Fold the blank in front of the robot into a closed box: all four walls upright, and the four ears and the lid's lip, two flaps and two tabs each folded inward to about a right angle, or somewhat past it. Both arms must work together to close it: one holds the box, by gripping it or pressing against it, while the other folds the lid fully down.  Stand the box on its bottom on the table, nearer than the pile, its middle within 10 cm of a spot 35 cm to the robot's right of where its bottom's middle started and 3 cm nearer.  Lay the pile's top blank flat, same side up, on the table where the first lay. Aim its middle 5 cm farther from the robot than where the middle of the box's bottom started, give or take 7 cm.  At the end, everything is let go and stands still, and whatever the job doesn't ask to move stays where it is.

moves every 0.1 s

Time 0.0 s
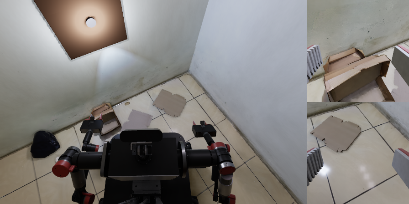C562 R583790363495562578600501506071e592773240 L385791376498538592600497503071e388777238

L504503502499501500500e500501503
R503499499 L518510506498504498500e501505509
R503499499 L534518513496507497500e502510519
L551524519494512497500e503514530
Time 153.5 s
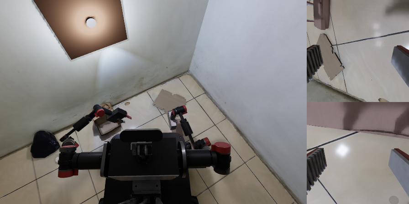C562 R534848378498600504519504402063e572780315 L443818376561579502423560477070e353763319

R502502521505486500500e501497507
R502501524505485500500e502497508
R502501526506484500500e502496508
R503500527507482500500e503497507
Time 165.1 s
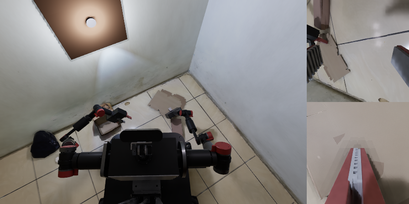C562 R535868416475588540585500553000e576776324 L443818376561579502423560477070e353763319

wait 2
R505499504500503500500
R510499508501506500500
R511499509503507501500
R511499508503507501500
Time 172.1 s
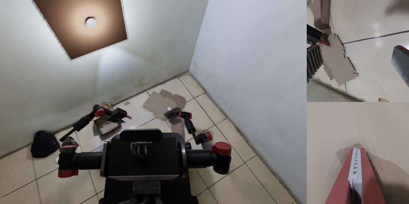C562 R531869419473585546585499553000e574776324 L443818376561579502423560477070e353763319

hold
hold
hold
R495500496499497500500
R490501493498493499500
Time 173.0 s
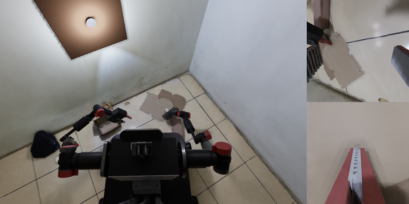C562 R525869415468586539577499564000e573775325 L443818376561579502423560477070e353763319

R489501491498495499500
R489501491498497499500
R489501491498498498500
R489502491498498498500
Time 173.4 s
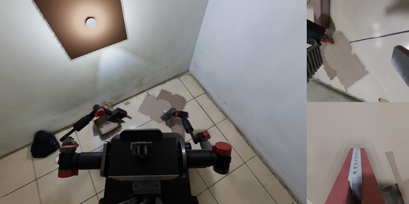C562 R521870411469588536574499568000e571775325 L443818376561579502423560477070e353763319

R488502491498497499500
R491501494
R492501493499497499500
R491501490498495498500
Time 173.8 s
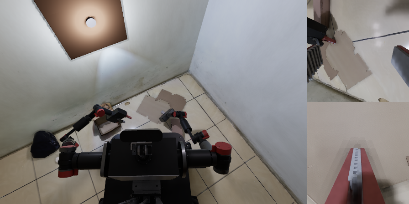C562 R517870408469589533571499571000e569775325 L443818376561579502423560477070e353763319

R490501489498494498500
R489501490499494499500
R490501490499495499500
R490501490498496498500
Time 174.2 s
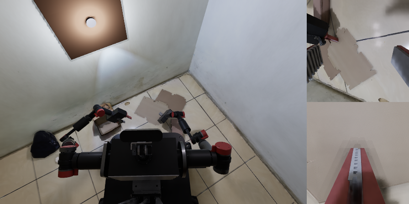C562 R513870404468590528565499576000e567774325 L443818376561579502423560477070e353763319

R490501489497496497500
R490501489497497497500
R491501490497497497500
R492501491497497497500
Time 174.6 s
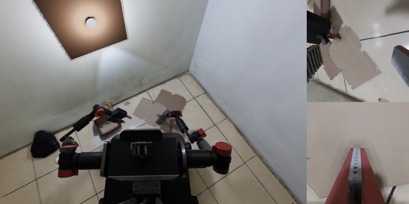C562 R509871400471593523561499579000e564773326 L443818376561579502423560477070e353763319

R492501491498496498500
R491501489499494499500
R491500488499494498500
R492501488498494498500
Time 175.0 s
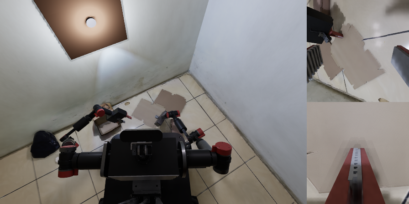C562 R505871395472594519554499584000e562773325 L443818376561579502423560477070e353763319

R494501492499495499500
R494501491499494499500
R494501488499491499500
R493500487499490499500
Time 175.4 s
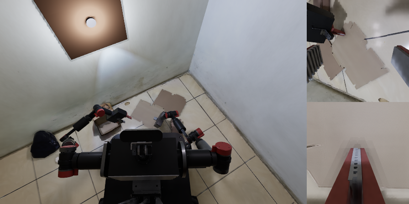C562 R503871391472595515544499590000e560772325 L443818376561579502423560477070e353763319

R493501487499490499500
R493501487500488500500
R495501487500487500500
R495500488500487500500
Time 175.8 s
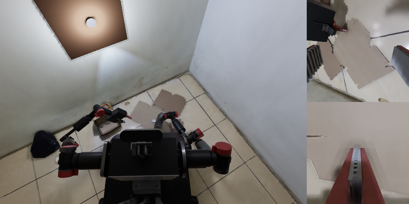C562 R500871385470595510526498596000e560773324 L443818376561579502423560477070e353763319

R495500489499488500500
R497500493499493500500
R498499494501492502500
R498500492501488504500
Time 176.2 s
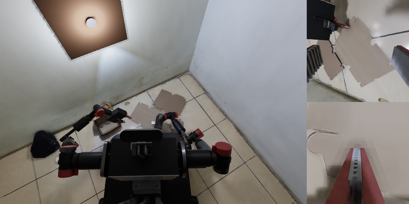C562 R499871381468595504510499599000e560773324 L443818376561579502423560477070e353763319

R498500493500490504500
R498500494500491504500
R498500493500491504500
R498500494500492504500
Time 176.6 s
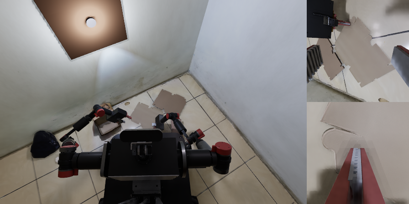C562 R498872378462593499496499600000e562774324 L443818376561579502423560477070e353763319

R498500495500493503500
R499493498500496502500
R500487500
R500487500
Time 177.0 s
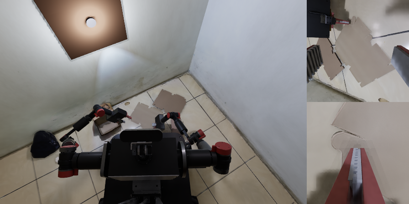C562 R498868377460591497491500600000e563774324 L443818376561579502423560477070e353763319

R501491500
R501496500
hold
hold
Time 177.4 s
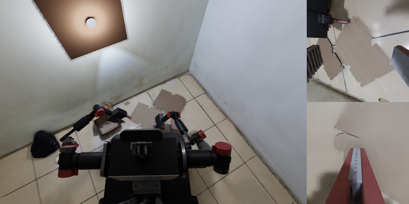C562 R498867377460591497491500600000e564775323 L443818376561579502423560477070e353763319

hold
R502501506500504500500
R504501511501507500500
R506500513501507501500
R506500513500507501500
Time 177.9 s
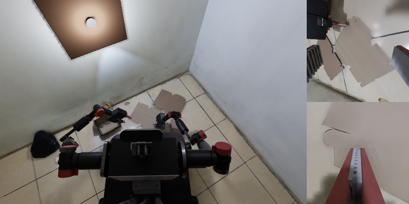C562 R500867380459591500499499600000e565775323 L443818376561579502423560477070e353763319

R505501512500507501500
R505501513501507501500
R505500513501507501500
R505500513501508501500
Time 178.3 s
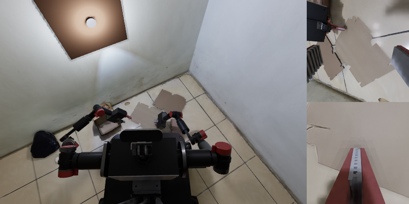C562 R501867386458591506511499599000e566775324 L443818376561579502423560477070e353763319

R505501514501508501500
R504500510500505501500
R503500510500506501500
R503501513501509501500
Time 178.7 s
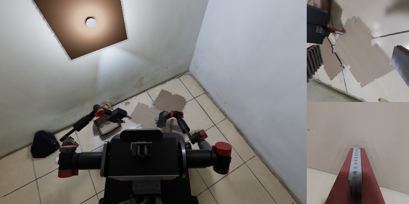C562 R503868391458590511521498598000e566774325 L443818376561579502423560477070e353763319

R504501513501509501500
R504500512500508502500
R504500513501509502500
R504500515501510501500
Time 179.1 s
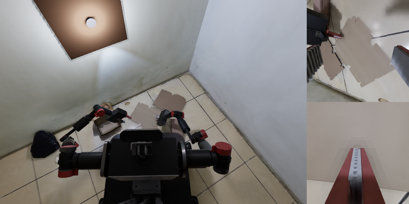C562 R505868397457589518535498594000e566774325 L443818376561579502423560477070e353763319

R503501513501510501500
R502500510501507501500
R502501509500507501500
R502501511500509501500
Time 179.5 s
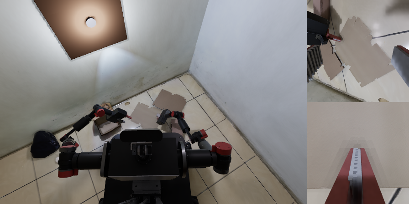C562 R506869401459588523547498588000e566773326 L443818376561579502423560477070e353763319

R501500510501509501500
R501500509501508501500
R501500505500504501500
R500500505501504501500
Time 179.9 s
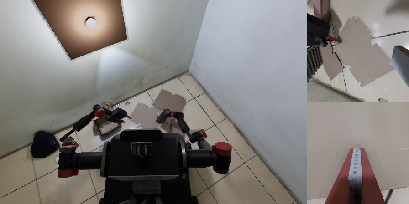C562 R506869405460587529556498583000e565773326 L443818376561579502423560477070e353763319

R501501507501507501500
R501501506500507501500
R500500506500507501500
R500500505501506501500
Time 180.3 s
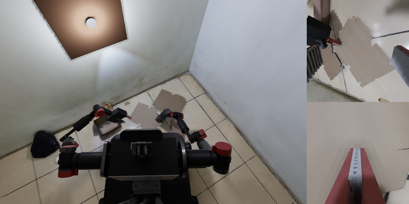C562 R507869408462586533564499576000e564773326 L443818376561579502423560477070e353763319

R500500505501507501500
R501501505501508501500
R500501504501507501500
R500500503500507501500
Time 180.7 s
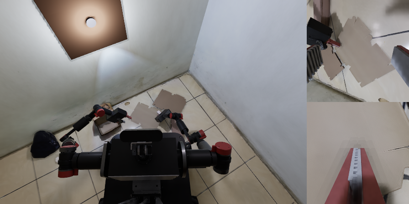C562 R507869410465586538573499568000e563773325 L443818376561579502423560477070e353763319

R500500503500505501500
R500501501
R500502500
R500502501
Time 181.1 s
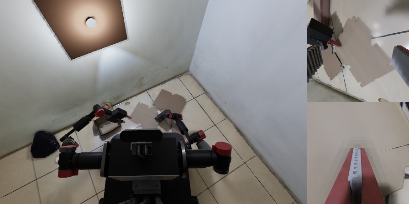C562 R507870410466585539575500566000e563773324 L443818376561579502423560477070e353763319

R499502501
R499503500
R500503500
R500502501
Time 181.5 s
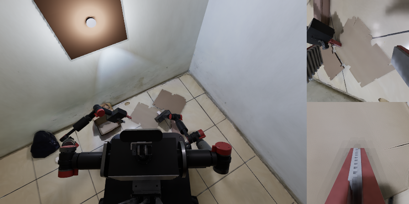C562 R507871410466585539575500566000e562773325 L443818376561579502423560477070e353763319

R500502501
R500502500
R500502500
hold
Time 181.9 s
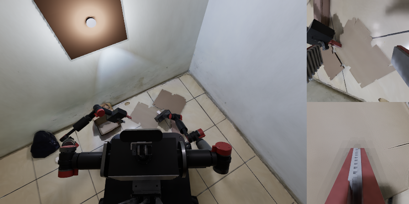C562 R506871411465585540575500566000e561772326 L443818376561579502423560477070e353763319

hold
hold
hold
R496501495500496499500
R492500490499492499500
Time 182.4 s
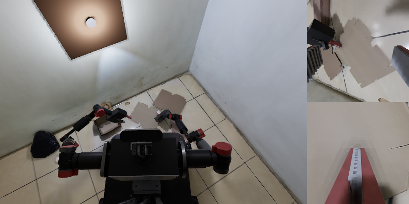C562 R506871410465585539573499569000e561772326 L443818376561579502423560477070e353763319

R494500492499494499500
R494501491499494499500
R492501489498492499500
R494501492498494499500
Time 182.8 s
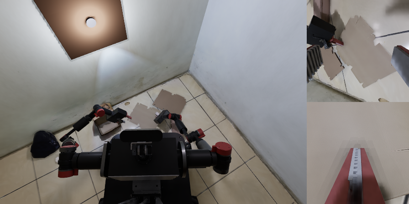C562 R503871406462586534565499576000e561772326 L443818376561579502423560477070e353763319

R494500491499494499500
R493500488499492498500
R495501491499494499500
R495500492499494499500
